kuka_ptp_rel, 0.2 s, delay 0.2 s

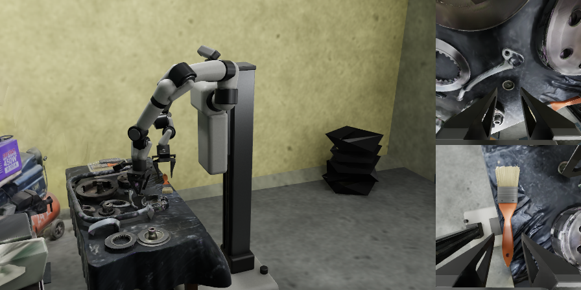R joints -24 37 -70 -142 31 79 5, 267 57 23, 7 41 -91, 98 -18 -1, 50. L joints -98 25 -124 -87 112 36 1, 396 165 30, 1 0 -100, -61 -79 0, 43. Torso joints 537. Base. Camera 685 1802 816, -33 -88 -34, -93 35 0

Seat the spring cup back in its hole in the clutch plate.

R: GRIP(50.1)
L: PTP_REL {A1 0.16, A2 0.03, A3 -0.06, A4 0.00, A5 -0.27, A6 0.00, A7 0.10}
L: GRIP(41.7)
